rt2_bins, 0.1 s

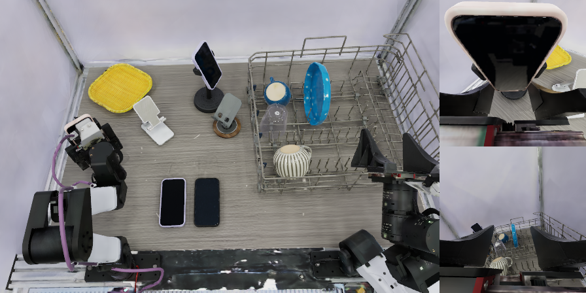R 177 -308 373, 89 -9 44, 1 -98 -21, 87. L 337 417 118, 78 61 -14, 62 -79 -1, 75. Camera -161 16 945, 50 2 -87, -1 -100 -3

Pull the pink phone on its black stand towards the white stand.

0 128 128 128 128 128 128 0 128 128 133 128 128 128 152
